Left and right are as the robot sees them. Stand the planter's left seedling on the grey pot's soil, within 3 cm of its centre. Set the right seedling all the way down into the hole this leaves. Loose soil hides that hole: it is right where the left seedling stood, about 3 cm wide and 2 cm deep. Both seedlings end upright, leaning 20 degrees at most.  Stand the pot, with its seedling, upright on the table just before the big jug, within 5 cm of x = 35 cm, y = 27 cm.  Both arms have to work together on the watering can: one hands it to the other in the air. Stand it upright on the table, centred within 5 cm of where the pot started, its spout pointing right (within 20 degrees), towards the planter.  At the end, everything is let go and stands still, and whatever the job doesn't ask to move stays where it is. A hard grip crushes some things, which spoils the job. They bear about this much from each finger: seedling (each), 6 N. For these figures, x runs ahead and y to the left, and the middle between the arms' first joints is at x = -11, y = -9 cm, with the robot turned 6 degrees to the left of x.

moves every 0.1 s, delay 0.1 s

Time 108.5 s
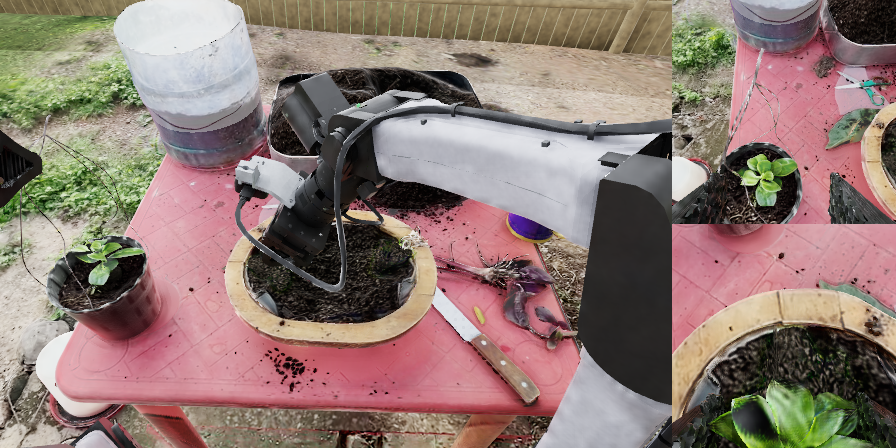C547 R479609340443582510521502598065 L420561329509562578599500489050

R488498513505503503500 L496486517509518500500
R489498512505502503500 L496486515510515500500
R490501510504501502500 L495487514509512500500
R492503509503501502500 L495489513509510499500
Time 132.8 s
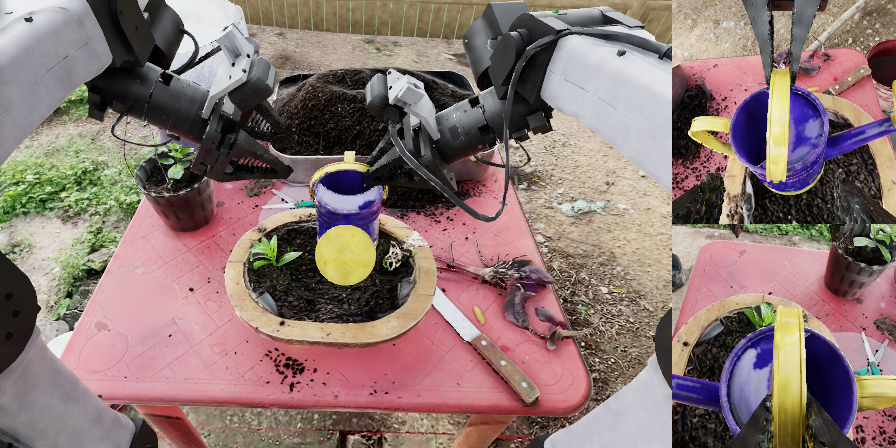C547 R510582345419557511503486599015 L488572345584554506497516401054

L522516501
L521518500497499503500
L516516502498498503500
L509510502499498502500
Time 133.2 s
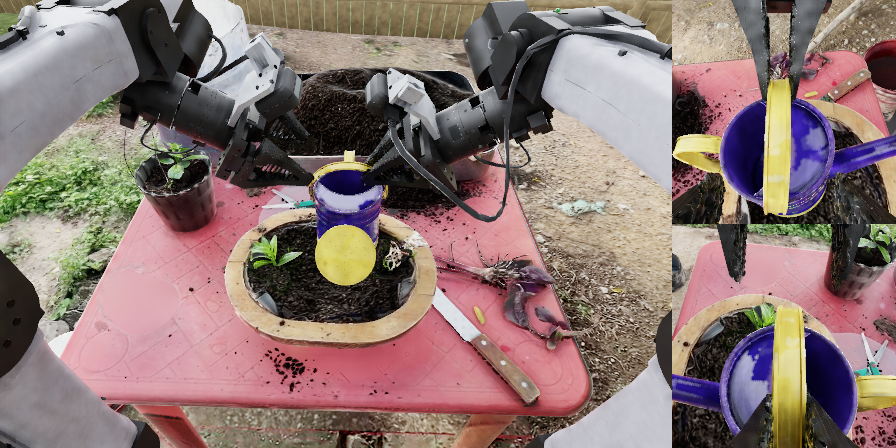C547 R510581345419557511503486599015 L494575345584554504495515401054

L507510501499498502500
L507511500499498502500
L508513498498498503500
L508512498498499503500
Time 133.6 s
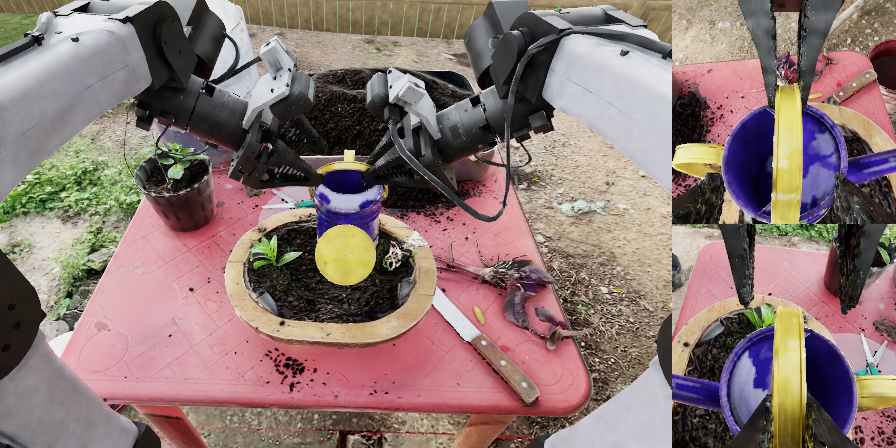C547 R510581345419557511503485599015 L497576346584555504495515401054

L508510499
L508511499
L506511499
L503511498498498502500
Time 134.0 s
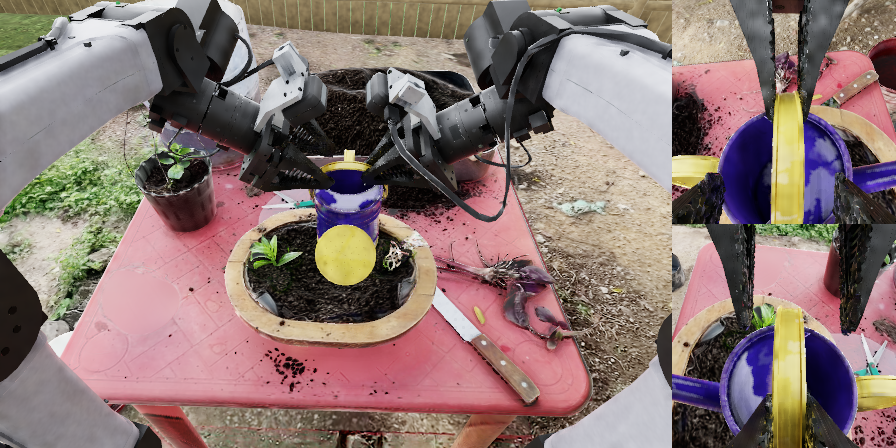C547 R510581345419557511503485599015 L499577346583555504495515401054

L501509499499498502500
L500509498
L500507497
L500507496499499502460
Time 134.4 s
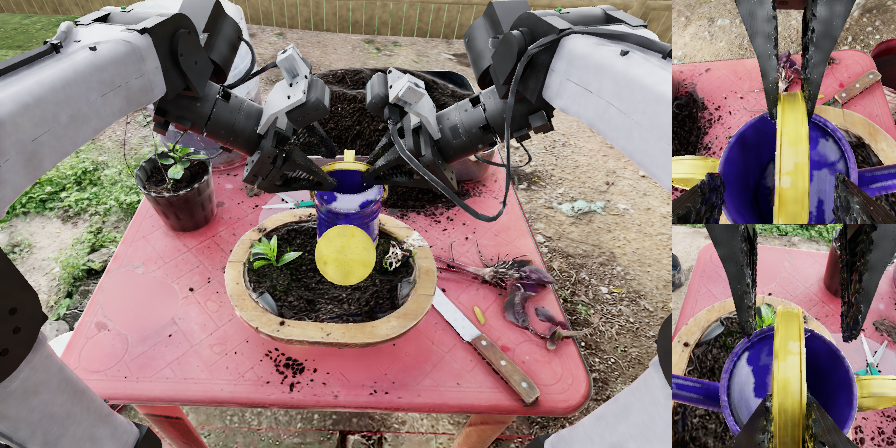C547 R510581345419557511503485599015 L500578347583556504495515401054

L500505497499499501460
L500502498500499501465
L500500500500499500483
L500500501499499500484
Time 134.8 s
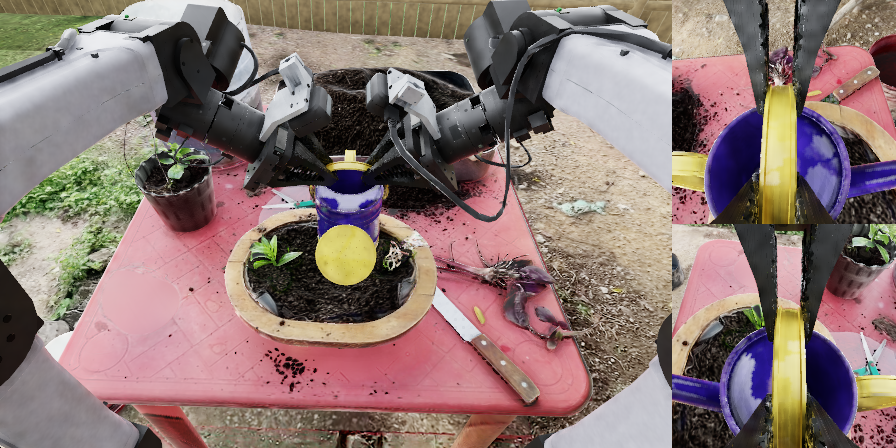C547 R510581345419558512504485599015 L500580346582556504495515401016

L500500501499499500485
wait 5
R500500500500500501540
R500500500500500501540
R500500500500500501530
L501498499502503499490
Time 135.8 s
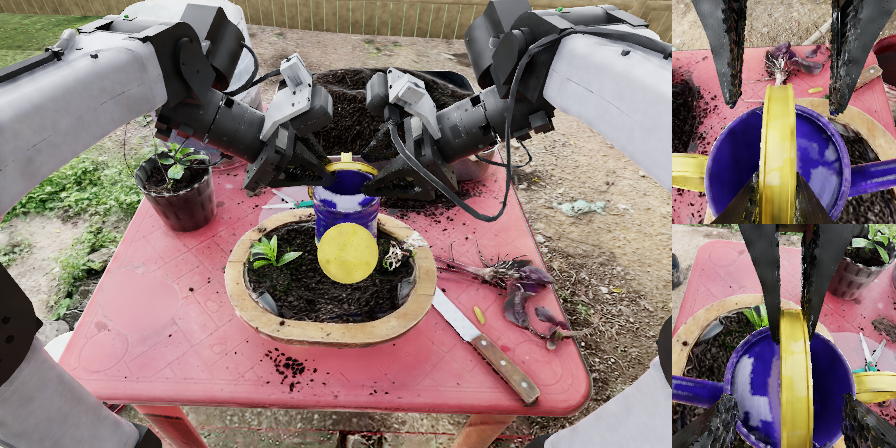C547 R510581345419557512504485599054 L500581346581558505498512401015

L502497498502503498490
L502497498502503498490
L502497498502503498490
R513494499 L489491496502501498490
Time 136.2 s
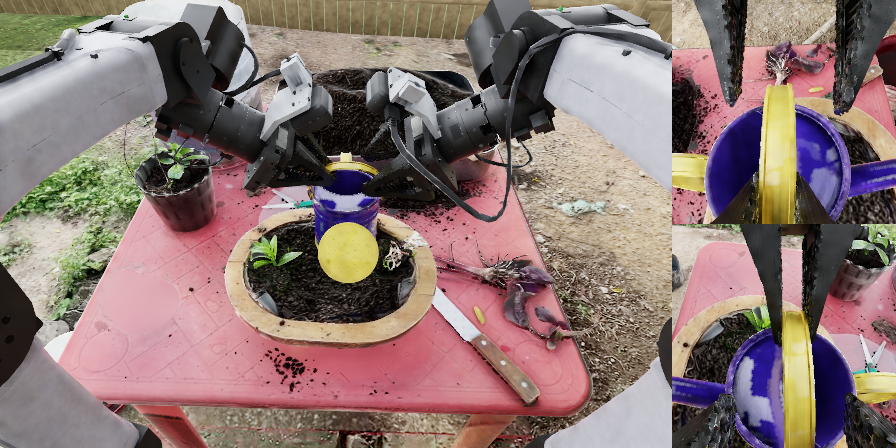C547 R510581345419557512503485599055 L499581346581558506498512401015

R525485497 L476485494501499498490
R527483496 L474483492
R533483494498503499500 L466480489500493498490
R536489490495506498500 L463477485501490498490
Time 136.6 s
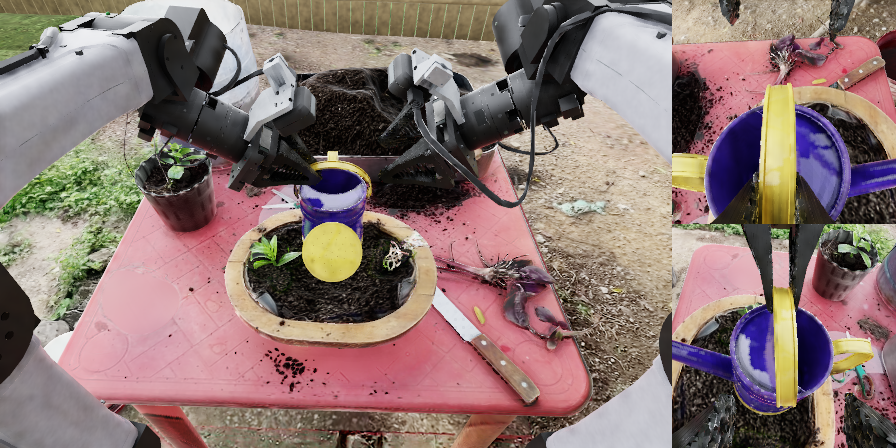C547 R516575345418556515506482598055 L494580347581559508500513401015

R534492489493507498500 L465478484501489497490
R536493488493511498500 L463488483498485497490
R536493486493515498500 L462499484496481497490
R540493486493519498500 L458503486495477497490
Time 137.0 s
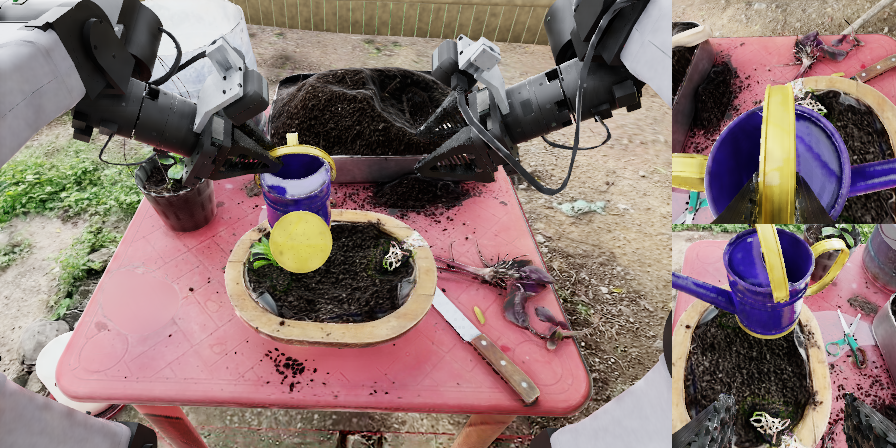C547 R527572344421557521517486598055 L482574344579557522513519403015

R541495485491522498500 L457500488496475497490
R542502486488524498500 L457497493498474498490
R543507488485525498500 L456499495499473498490
R544508489485525497500 L454502496498472499490
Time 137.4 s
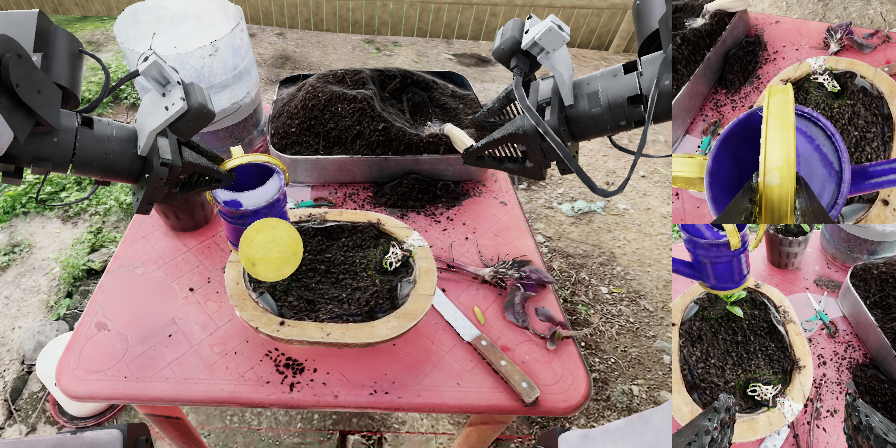C547 R539567341427557538538487592055 L468574340573556540537517409015

R544508488484525497500 L453504496498472499490
R531509490487518497500 L452503497498472500490
R518508491490510498500 L452504497499472500490
R508507493493505498500 L452504496499472500490
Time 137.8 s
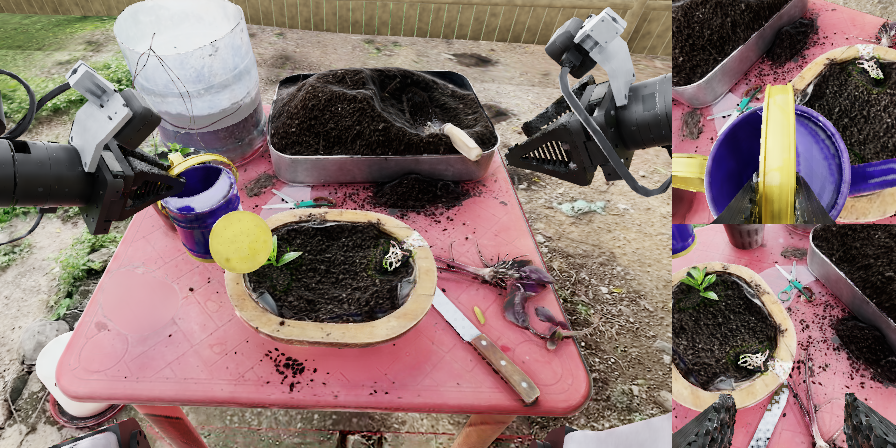C547 R550567338436560548557495582055 L454574337559555559561516423015

R506507495494503498500 L451504495499472500490
R506507495494503497500 L451505495499472500490
R507507495495503497500 L450508495499472500490
R506505496496502498500 L452516495499474500490
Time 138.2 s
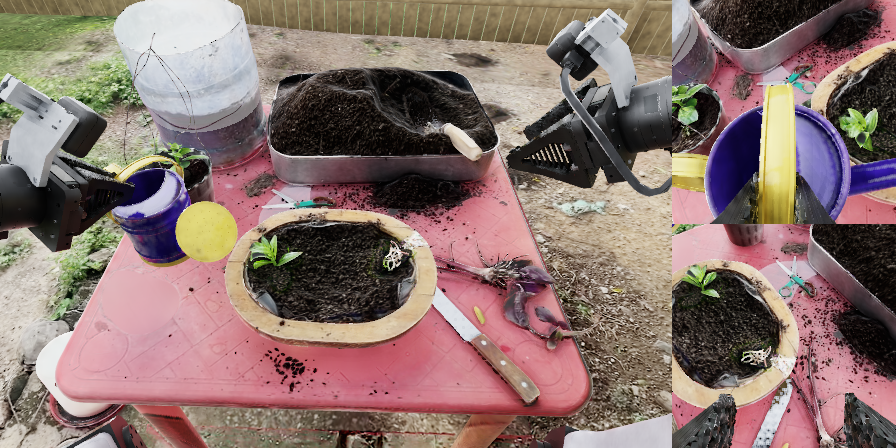C547 R551567337437562547558497581055 L439575335541554573580516443015

R504503498497501498500 L454522496499475500490
R502501499 L461522497499480500490
L465526498500483501490
L468529499501485502490
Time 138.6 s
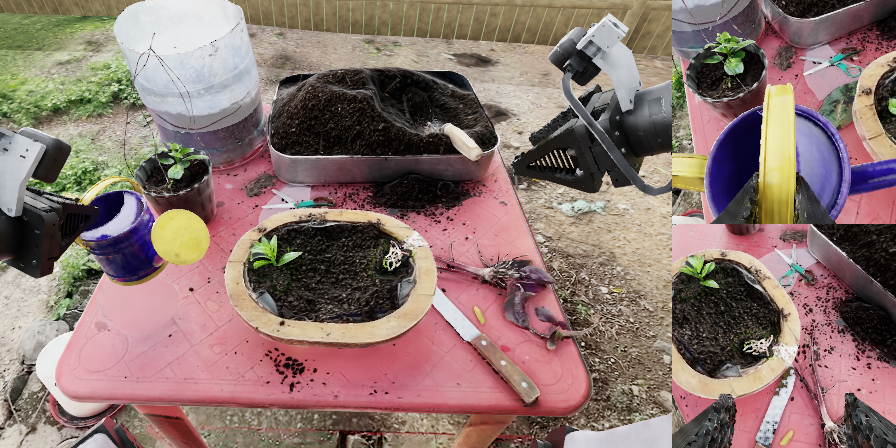C547 R552568336439565546560499580055 L427582333526555579591513461015

R500501502 L468535499501485503490
R500501503 L474524500501488503490
R500501503 L473523501502488504490
R500501502 L472525501503488504490
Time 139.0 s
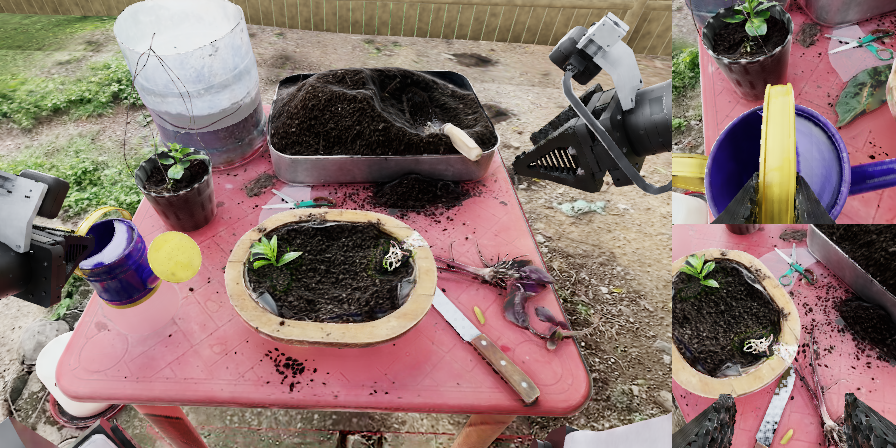C547 R552568336440565546560498580055 L422594331518556581595512471015

R500501502 L471531499502488504490
L474523499501489504490
L478517501502491505490
L481515502502493504490
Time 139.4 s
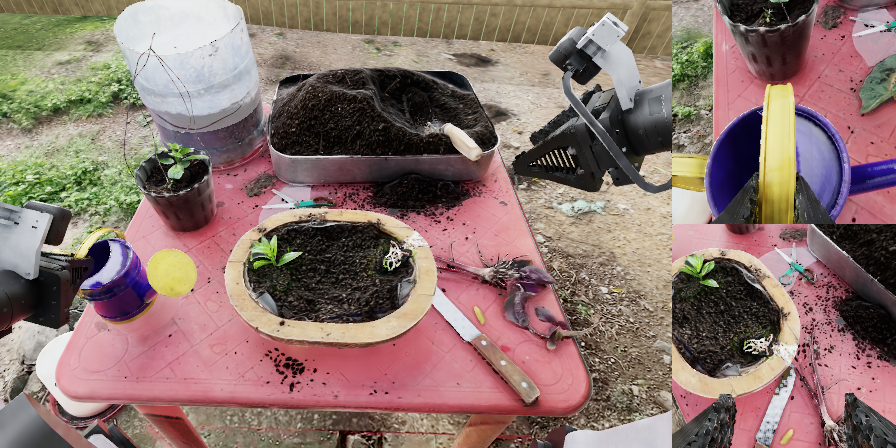C547 R553568336439565546560499580055 L417603330512556582597512478015

L483517501501493503490
L484514501501494503490
L485512501501494502490
L486511501500495502490
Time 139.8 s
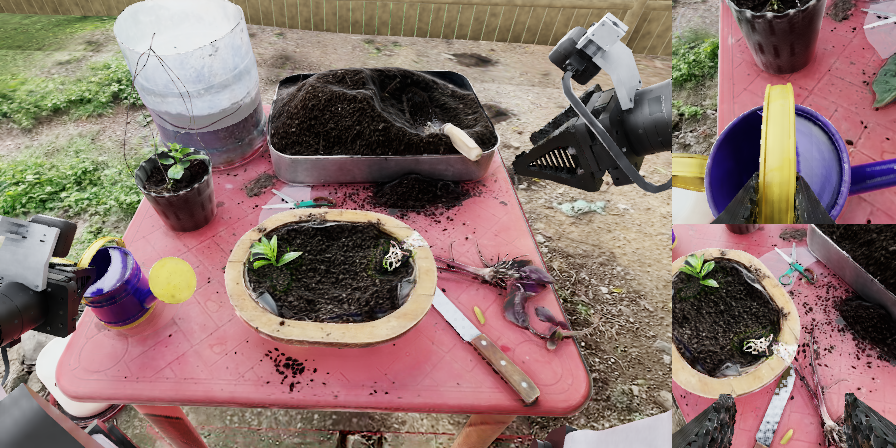C547 R553568336439565546560499580055 L416608331509555583597514480015

L487511500500495502490
L488510500500495502490
L489511500500495501490
L489510500500495501490
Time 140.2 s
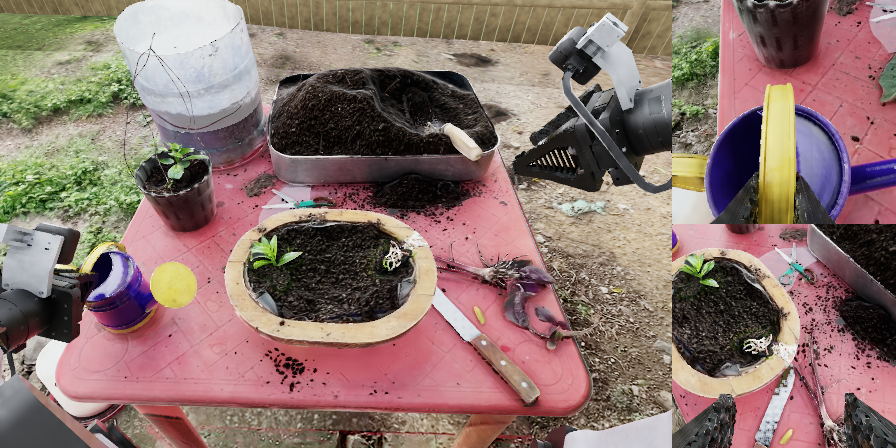C547 R553568336439565546560499580055 L415611331509554583597514481015

L489507500500495501490
L489504500500495501490
L489502500499495501490
L490502499499495501490
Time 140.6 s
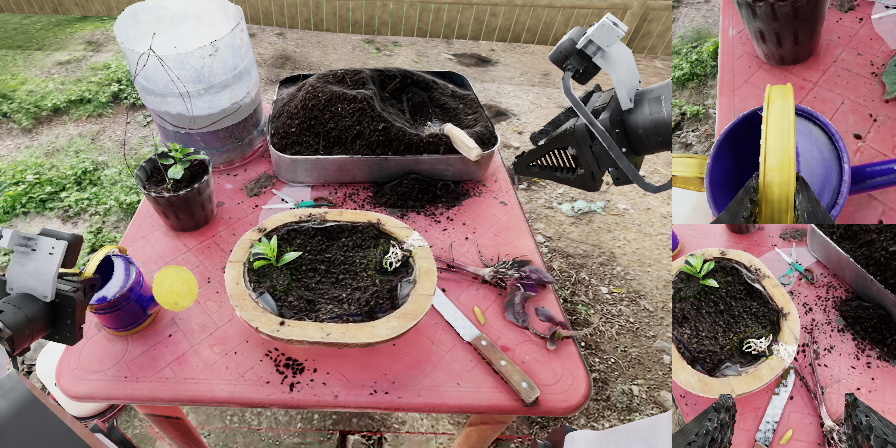C547 R553568336439565546560499580055 L415613331508554584597515481015

L490502499499496501490
L490502499499496500490
L491502499499496500490
L494501500
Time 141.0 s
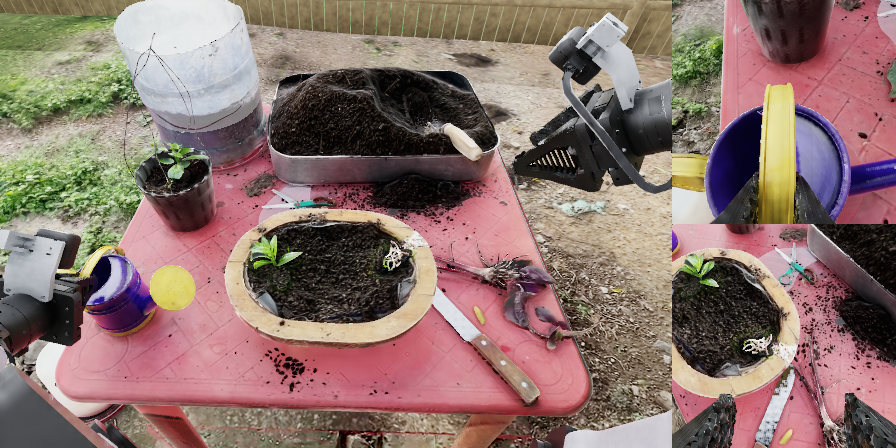C547 R553568336439565546560499580055 L414613331507555584597515483015

L497499500
L498499500
hold
hold
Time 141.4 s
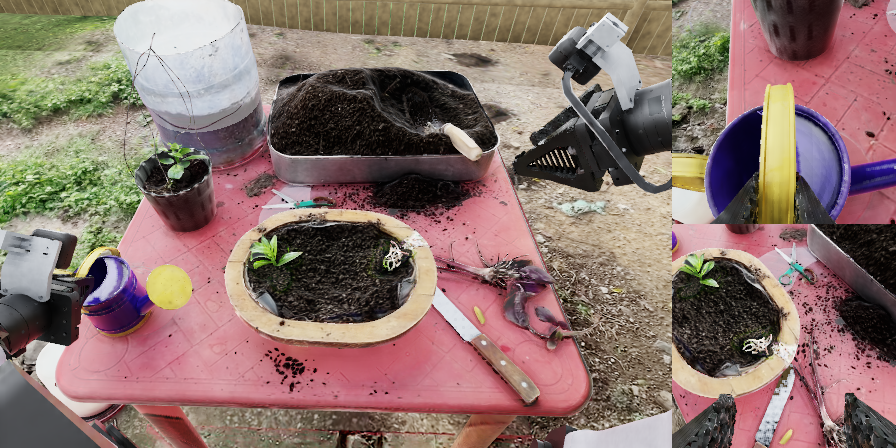C547 R553568336439565546560499580055 L413614331505555583598515485015

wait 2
L500499500500500501540
L500499501500500500540
L501500500500500500529
hold
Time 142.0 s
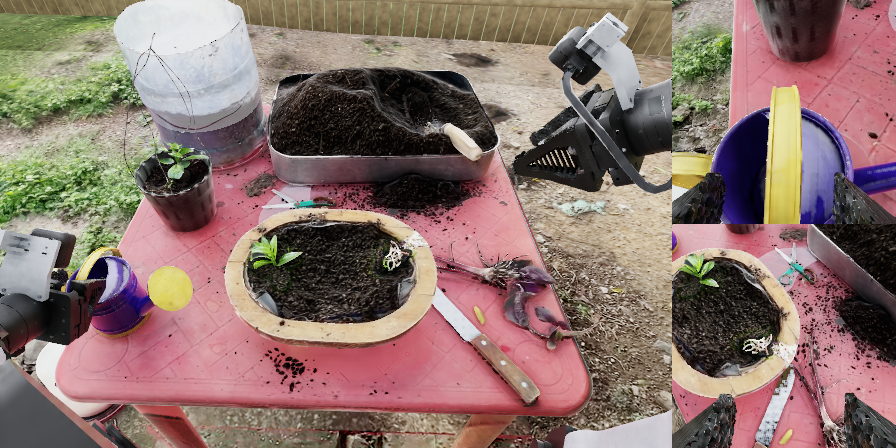C547 R553568336439565546560499580055 L412613331504554584598516485054

L502501499
L502501499
L502501499
L501488490
L500474481
L501455479
L507444483500504499500
